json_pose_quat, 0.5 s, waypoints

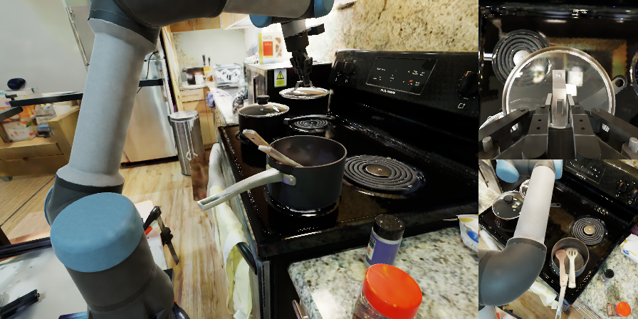R 564 502 272, 27 1 -96, 4 -100 0, 16. Camera 181 -315 404, 13 89 -44, 98 -18 -8
{"arm": {"position": [0.564, 0.502, 0.272], "rotation": [0.001, -0.991, -0.018, -0.134], "gripper": 0.016}}

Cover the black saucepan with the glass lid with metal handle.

{"arm": {"position": [0.415, 0.363, 0.241], "rotation": [0.002, -0.991, -0.002, -0.136], "gripper": 0.000}}
